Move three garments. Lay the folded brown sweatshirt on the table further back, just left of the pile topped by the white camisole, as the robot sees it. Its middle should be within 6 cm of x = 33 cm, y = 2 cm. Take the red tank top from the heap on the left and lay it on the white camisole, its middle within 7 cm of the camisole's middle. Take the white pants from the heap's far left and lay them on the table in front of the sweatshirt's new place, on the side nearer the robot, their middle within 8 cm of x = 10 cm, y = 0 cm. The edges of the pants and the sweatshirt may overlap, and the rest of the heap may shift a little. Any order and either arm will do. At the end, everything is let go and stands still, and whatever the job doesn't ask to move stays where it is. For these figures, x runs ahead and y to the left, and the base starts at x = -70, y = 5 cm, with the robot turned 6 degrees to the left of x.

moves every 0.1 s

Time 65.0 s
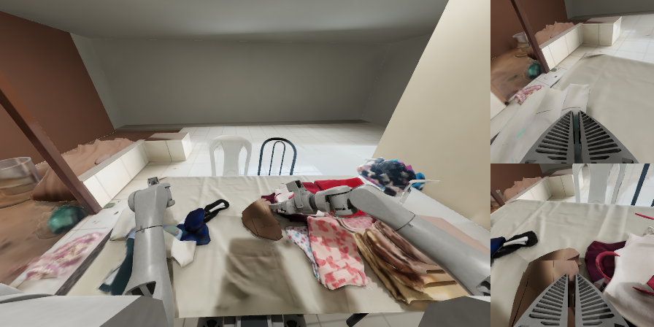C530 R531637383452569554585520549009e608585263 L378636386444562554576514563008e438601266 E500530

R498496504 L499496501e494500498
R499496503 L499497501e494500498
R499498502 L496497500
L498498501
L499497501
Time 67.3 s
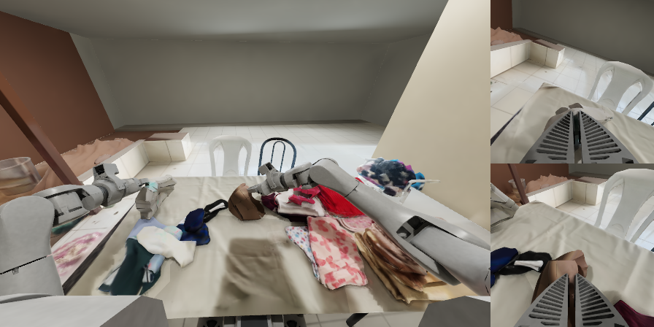C530 R502624401446566552571503570009e594582289 L382600385493546589592468524008e411594245 E500530

R485508520500497499492 L516474500502515500493e461473485
R488506519 L510477500502512501493
R495508520499499501492 L513479499502511501493
R501514521498498501492 L522477499502514501493
R504514520 L519479499501512502493e469467485
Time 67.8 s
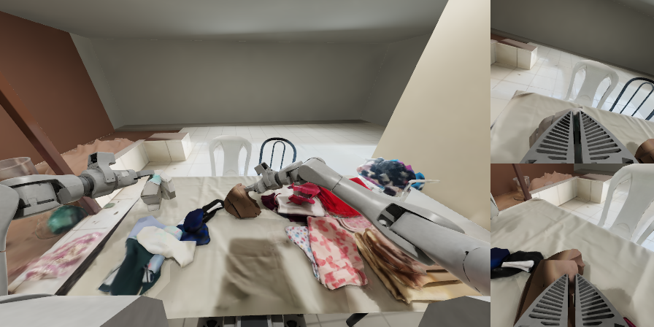C530 R498630410444567549569505572009e588579296 L392587385514542590595468500008e397583240 E500530

R509513520498500501492 L521483497501511502493e472466482
R513518519497500502492 L525488495501512503493
R512514516 L522493495501509502493
R513515516498500501492 L522495495501507501493
R516520519497500502492 L529495493501509502493e488478487
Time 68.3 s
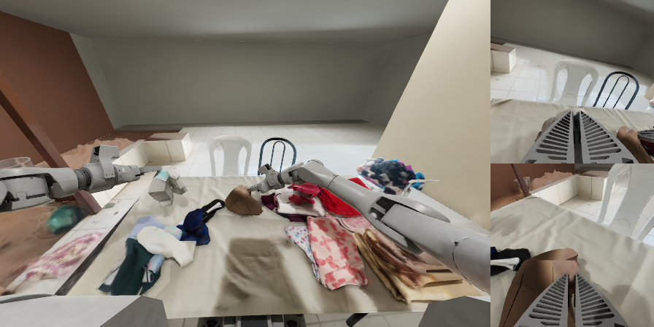C530 R502637416442567546568509573009e585577300 L402582383526540588594471485008e390574236 E500530

R519521521497500502534 L535497491501509502493e487476484
R517518519497500502534 L536503489500508503493
R510510512498501501527 L536505489500508502493
R504502506500501500505 L537502490501508502493
R503487497500500500508 L536502490501508502493e495489493
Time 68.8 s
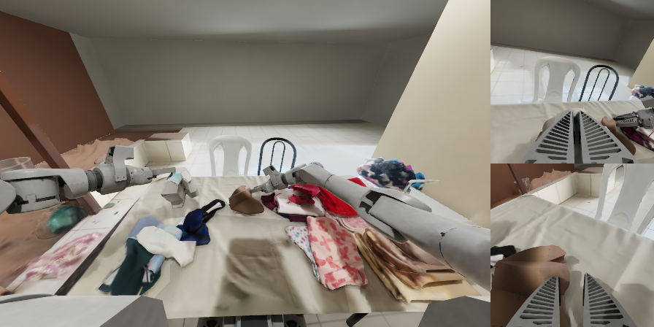C530 R508643423440567543568514572042e581574304 L421581378539539583592475469008e386567231 E500530

R508474494500500500507 L535502490501508502493e494487493
R515471489500501499513 L532503491500507502493
R518473485500502499510 L527502492500506501493
R519475482500503499506 L524500493501505501493
R515487487 L515501496501503501493
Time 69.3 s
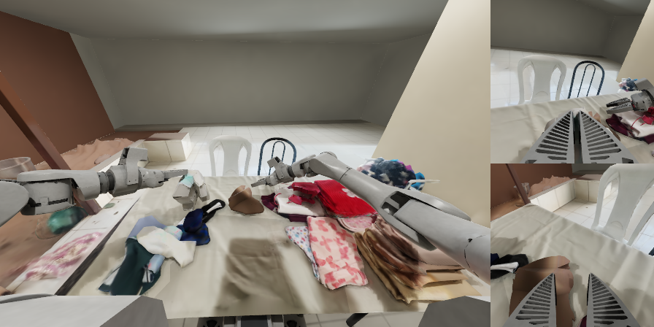C530 R513628418441566546569512571055e592574299 L435581375546539580589477460008e385564229 E500530

R517492482499502499500 L519501495501504501493
R521488478500504500500e519510477 L526501493501506502493e497494501
R518493481500503499500e514510480 L521501494501505502493e497494500
R516504475500504499500 L523501493500505502493
R521498474501506499500 L531501491500506501493
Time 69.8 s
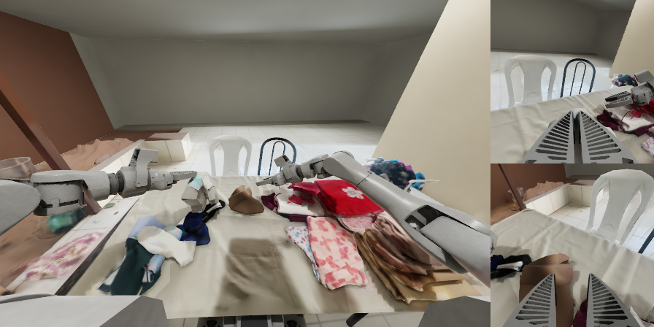C530 R521620411444564552574511566055e599577290 L446582372552540576585480452008e384563230 E500530

R524500468501506499500 L536502490501507502493
R525503466501506499500 L535503489501507502493
R525504466501506499500 L533505489502506503493
R524504466500506498500 L531507488502506504493
R523503467501506499500 L530511485501505504493
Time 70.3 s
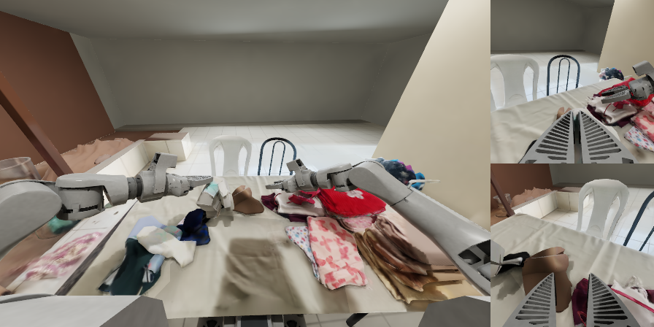C530 R533615398451561562581507558055e609580272 L464585365559541570580485442008e384563231 E500530

R523503466501505499500 L528514485501504504493
R522504465501505499500 L527517483500503504493
R521502466501506499500 L525519482500503504493
R520503466500506500500e507502456 L522522482500502504493
R519503466500506500500e504502455 L521523482500501504493
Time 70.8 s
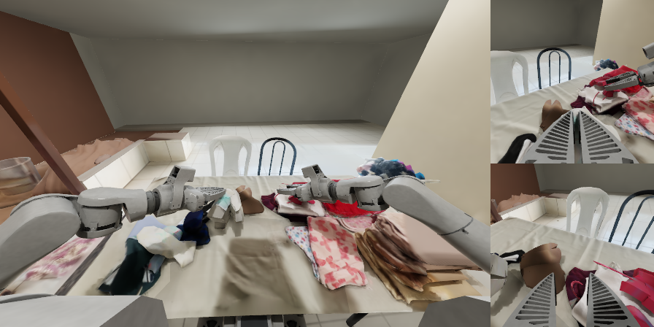C530 R545610385458558570587504548055e616580252 L477594357559545567578490438008e385564230 E500530

R519504465500506500500 L521523481500501504493
R518503465501505500500 L521523480500502504493
R518503466501506500500 L520523480500502504493
R519502466501506500500 L520524481500501505493
R520501467501506500500 L519525481500501505493
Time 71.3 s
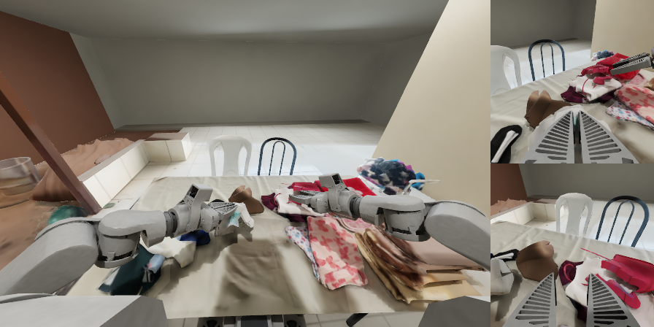C530 R556607371467554577592501539055e614579229 L487606347558549566577496436008e386565229 E500530

R519501468501506501500 L519523482500501505493
R519499468501506501500 L520522481500501504493
R520498468501506501500 L520522482501502505493
R520498469501506500500 L520522482501502505493
R521498469501507500500 L520521483501501505493
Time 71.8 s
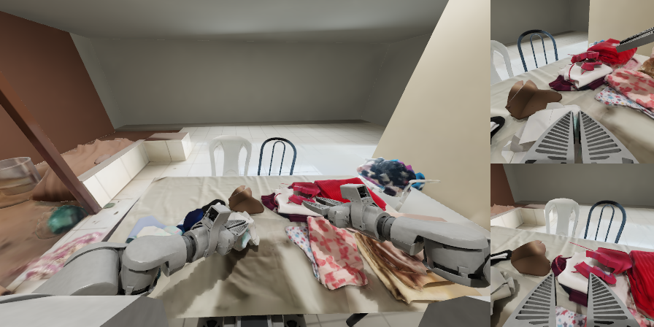C530 R567603358475550583596500528055e607576206 L498618337555553564575502434008e387568232 E500530

R521496470502507501500 L519520485501501504493
R521496470502506501500 L518521485501501505493
R520497472501506501500 L517523486501501506493
R518498475501506500500 L516523487501501506493
R511500485500503500500 L516523489501500506493
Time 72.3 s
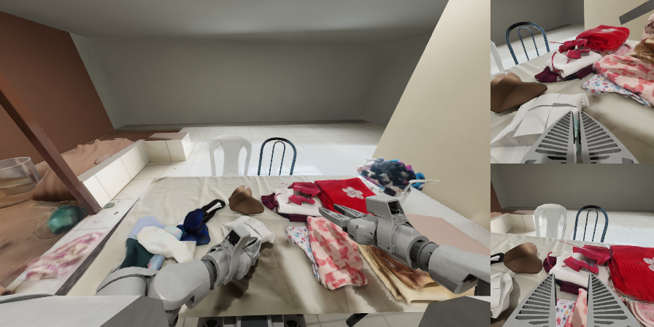C530 R576600346483547587598500519055e596568186 L508628328553557563573507432008e391575237 E500530

R504502493 L515524489501499507493
R500501498 L508513496501499505493
L506511499501500504493
L507515496501500504493
Re506493499 L507516495500499505493
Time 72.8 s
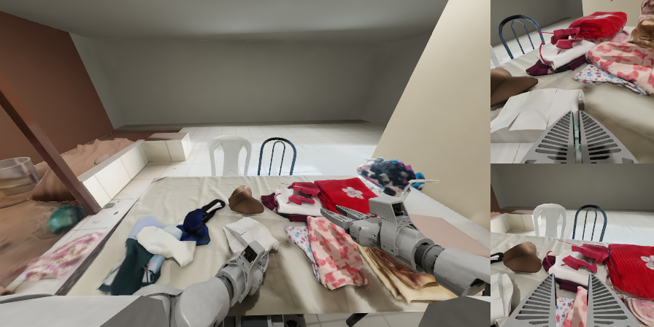C530 R577600345484547587598500519056e595566185 L515638322548561563572514432008e399584240 E500530

Re507492499 L504511498500499504493
L503509499500500503493
L502509498500500503493
L502509498
L501507499500499502493
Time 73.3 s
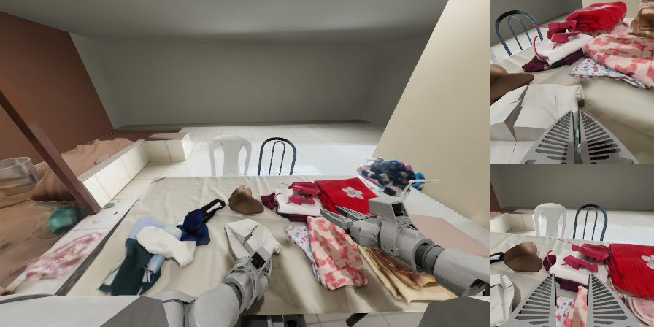C530 R577600344483547587598500519056e597565184 L517642320545563563572517433008e403588241 E500530

L501506499
L501506499500500502493
Re506493499 L501507499
Re507492499 L501507498500500503493
L500506499
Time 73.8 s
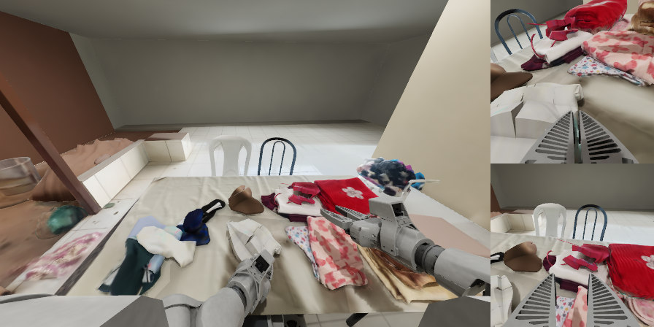C530 R577600344484547587598500519056e598563184 L518643320543564564572518433008e406590242 E500530

L499504499
L498503500
L498503499
L498503499
L498503499
L499503500
L499502500
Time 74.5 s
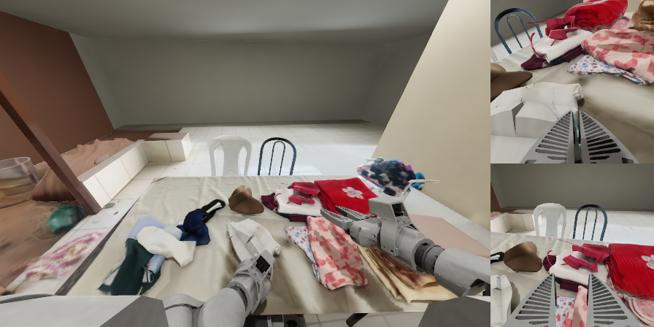C530 R577600344483547587598500519056e598563184 L518644320542564564572519433008e406591242 E500530

hold
hold
hold
hold
hold
